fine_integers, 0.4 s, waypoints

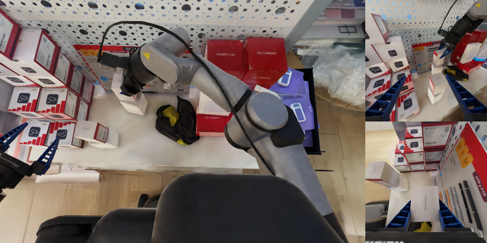R 443 237 232, 4 61 -79, 100 -6 0, 50. L 243 421 321, 90 -36 -25, -37 -93 0, 101. Camera 145 21 838, 28 1 -96, 4 -100 0
44274,23721,23240,-19031,-17910,-6545,5012,24316,42080,32065,22772,-4356,17632,10100

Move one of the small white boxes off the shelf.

35291,11054,21087,-20133,-17004,-6808,3421,24315,42080,32064,22772,-4356,17632,10100
